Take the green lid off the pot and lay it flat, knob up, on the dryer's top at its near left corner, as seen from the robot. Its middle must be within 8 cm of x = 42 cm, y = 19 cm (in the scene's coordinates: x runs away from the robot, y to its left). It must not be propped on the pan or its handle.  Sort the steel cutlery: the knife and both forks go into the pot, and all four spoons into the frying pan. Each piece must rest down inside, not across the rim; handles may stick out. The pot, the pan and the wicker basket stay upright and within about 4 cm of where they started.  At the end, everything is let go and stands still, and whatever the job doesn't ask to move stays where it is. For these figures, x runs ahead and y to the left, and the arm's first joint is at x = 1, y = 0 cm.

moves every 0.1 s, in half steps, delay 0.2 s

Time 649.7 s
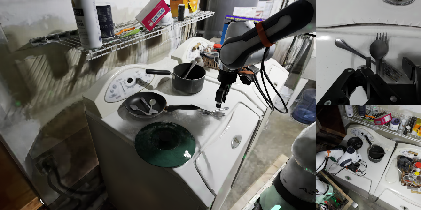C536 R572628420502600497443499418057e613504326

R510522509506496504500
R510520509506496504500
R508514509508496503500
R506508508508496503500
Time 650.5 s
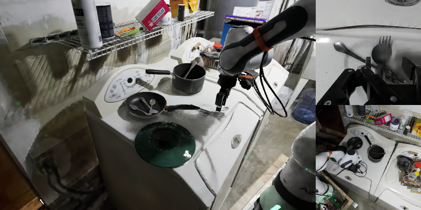C536 R573632420502600497443499418057e612504329

R506502504505496502500
hold
hold
R497496499
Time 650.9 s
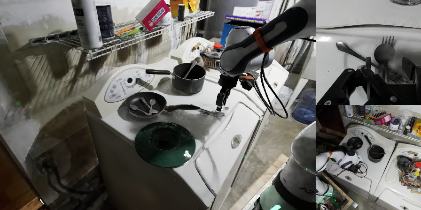C536 R574632421501600499444500417057e612504329

R497494497
R497494497
R499496498
hold
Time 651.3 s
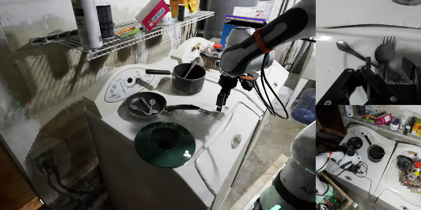C536 R573632421501600500445501417057e612504328

hold
hold
hold
hold
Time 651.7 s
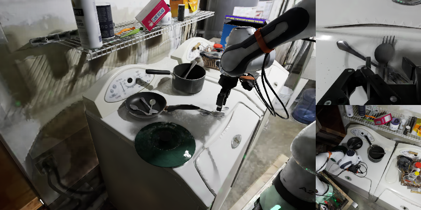C536 R573632421500600500445501417057e612504328

R501522497500500500492
R503544497500500500492
R502544499500500500495
R503552501
R501552506
R500544509
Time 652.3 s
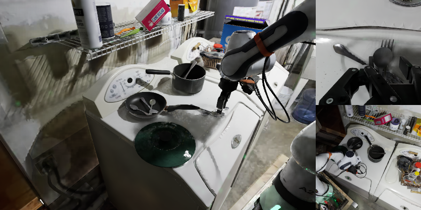C536 R574636419500600501445501417048e611504329

R500538511
R500532511
R500524511
R500518509
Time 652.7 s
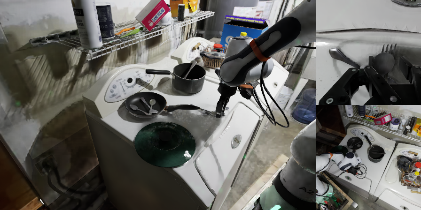C536 R574641419501600501445501417048e609504333

R500512509
R500510509
R500510509
R500510509
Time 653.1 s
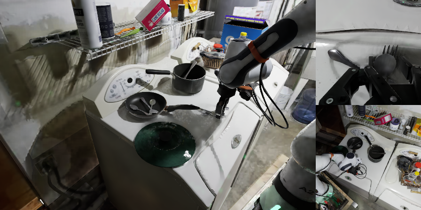C536 R574642419501600501445501417048e609504334

R500510509499500503460
R499508507498500501460
R495504504498500501460
R493500505498500501463
R495500502498500501463
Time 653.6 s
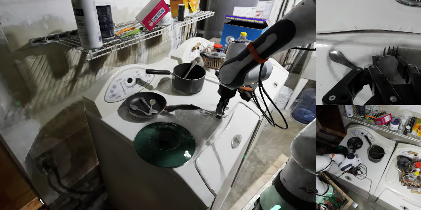C536 R574643420500600501445501417037e608504335

R494500501498500501464
R496500500
hold
hold
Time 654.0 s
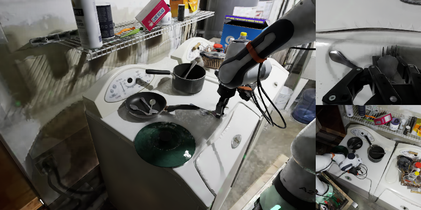C536 R574643421500600501445500417037e608504336

hold
R500492496
R500486496
R501470497
R501456497
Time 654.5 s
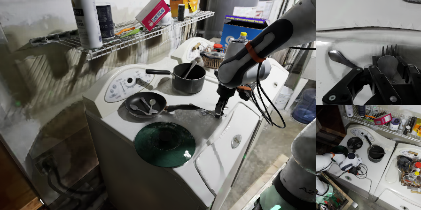C536 R574643421500600500445500417037e608504336

R501456497
R501462497
R502472495
R503480492
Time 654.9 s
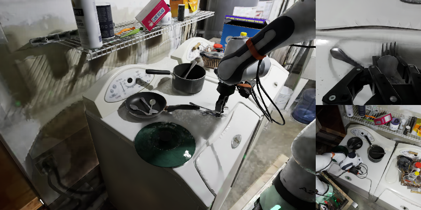C536 R573640421500600499445499417037e609504335

R503484492
R503484492
R504486494
R504488494
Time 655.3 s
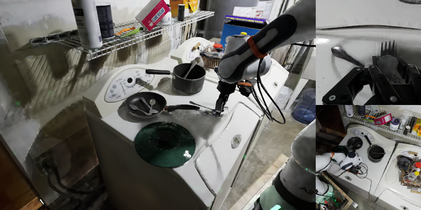C536 R573639421500600499445499417037e609504333

R504494494
R504500494
R505504496
R504504498
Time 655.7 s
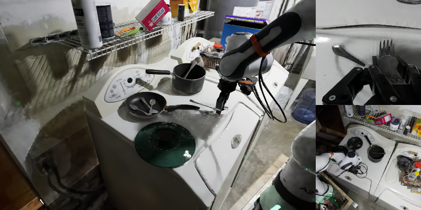C536 R573637421499600500445499417037e610504331

R503504503
R502502505
R502502505
R502502505
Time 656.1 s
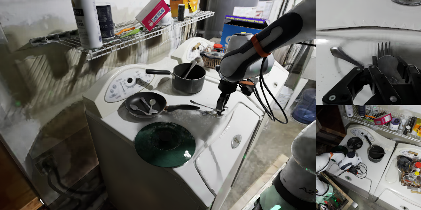C536 R573637420499600499445499416037e611504331

R502502504
R500502504
R500502504
R500502504
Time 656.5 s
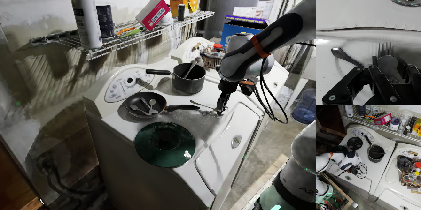C536 R574637420500600500445500417037e611504331

R500502504
hold
hold
hold
hold
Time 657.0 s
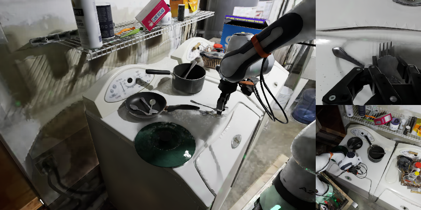C536 R574637420500600500445500417037e611504330

R498464501500502500490
R497426499500504500490
R469392498500510500490
R443368495500516500490
R421394489500518500490
R408432486498518501490
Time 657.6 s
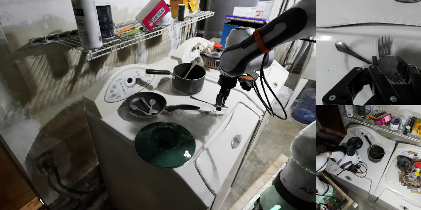C536 R569625422501600502440502420037e612504326

R401468483496518502490
R420488483492514501490
R417498486490514502490
R410502489491514504490
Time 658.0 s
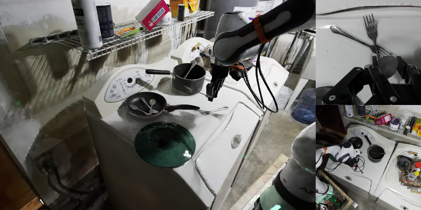C536 R559619421502600505435505425037e611504324

R396502491491516504490
R411502491491512504490
R407502493491514504490
R404504494491514504490
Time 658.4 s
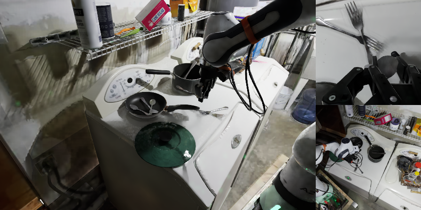C536 R547620420502600504430504429037e608504328

R392504493493516503490
R410502494493512503490
R405504494493514503490
R404504494493514503490
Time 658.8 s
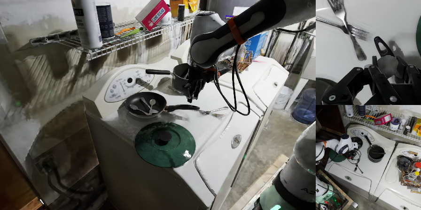C536 R534621419502600504425504435037e602504333

R393504495493516503490
R410502494493512503490
R408504495493514503490
R406504495493514503490
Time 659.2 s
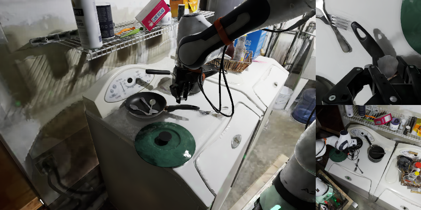C536 R523622419501600503421503439037e598505338

R397504495492516501490
R414502494494512501490
R412504493493512499490
R410506494495514498490
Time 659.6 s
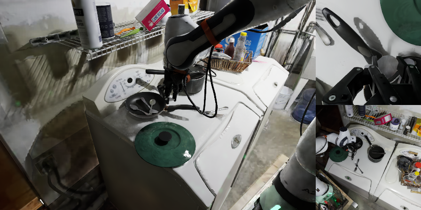C536 R511623418499600503416501445037e592507343

R402506495495514498490
R421504495494512496490
R433522497494510496490
R447534499496508495490
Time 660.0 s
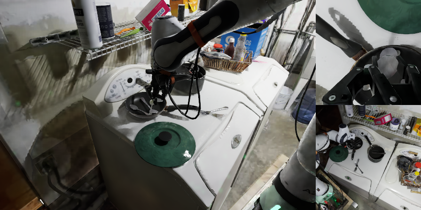C536 R499624417498600502413499451037e586509348

R454542499496506495490
R456540500496504495490
R461530500
R470526502
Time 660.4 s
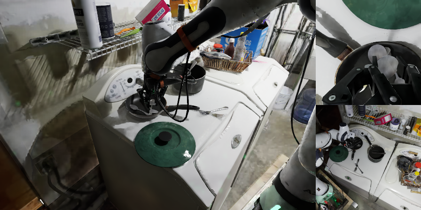C536 R493629417499600501411500455037e581512353

R479522503
R486520502
R487518501
R489516500
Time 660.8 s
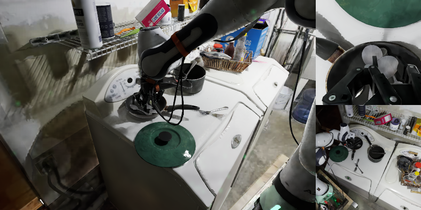C536 R491634417500600500411500455037e578514356

R489516500
R491518500
R491514500
R493508499
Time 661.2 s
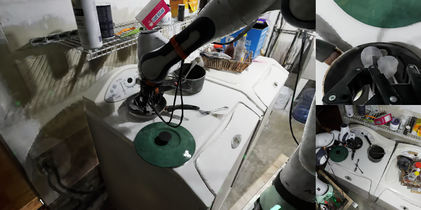C536 R490636417500600500411500455037e577515357

R493502499
R493500499
R493500499
R493500499502500499514
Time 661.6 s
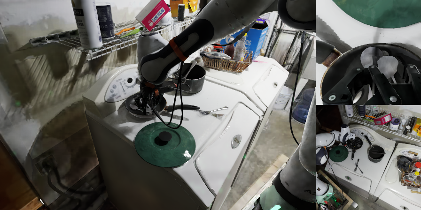C536 R490637417500600500411500455037e577515357

R495500498502500499511
R496500500500500500511
hold
hold
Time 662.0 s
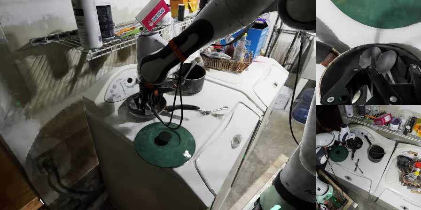C536 R489637417500600500411500455048e577515357

hold
hold
hold
hold
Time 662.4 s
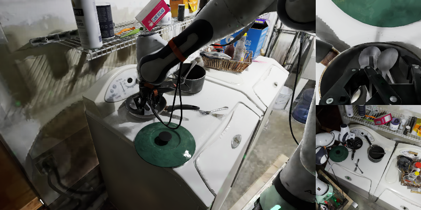C536 R489637417500600501410500455048e576515357

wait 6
R502464499499496498500
R504430498499494498500
R534402498499486498500
R566386495500478500500
R597410492500476500500
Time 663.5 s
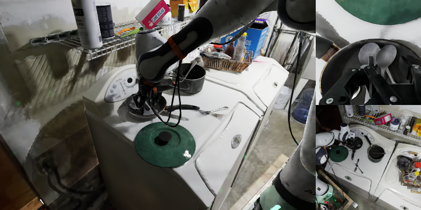C536 R489632418500600500412501453048e578514355

R617442492500478500500
R628474487499480498500
R628492483499480498500
R625498482500480500500
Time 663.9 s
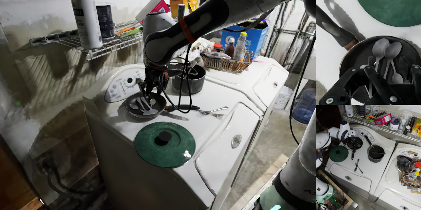C536 R500621420500600501418500443048e586510349

R620496484500480500500
R618494485501480502500
R616492486502480504500
R614494487502480505500
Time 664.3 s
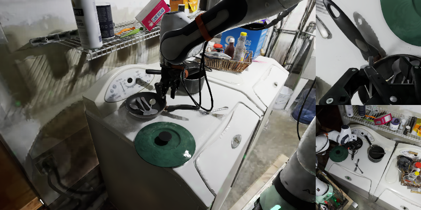C536 R516621419502600499424501435048e593507343

R615494489504480505493
R615494489504480505493
R613494488504480505495
R610494487504480505500
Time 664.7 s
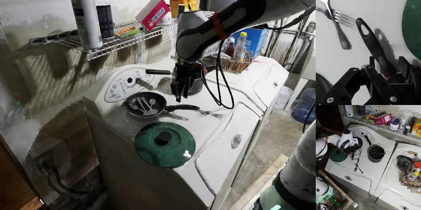C536 R531620420502600498431500428041e600505337

R610496487504480505500
R608496487505480502500
R609496489505480502500
R611496488505478502500
